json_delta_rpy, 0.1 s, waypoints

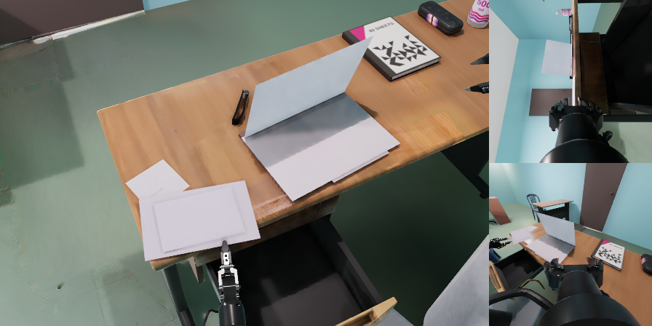R 303 -456 195, 76 29 -58, 37 -93 3, 88. L 446 144 5, 79 -61 1, 0 -1 -100, 29. Camera 104 418 846, 44 -43 -79, -69 -72 0

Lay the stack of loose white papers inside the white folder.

{"left": {"position": {"x": 6.1, "y": -9.6, "z": -0.6}, "rotation": {"roll": 0.7, "pitch": -0.1, "yaw": -9.4}, "grip": 0.34}}
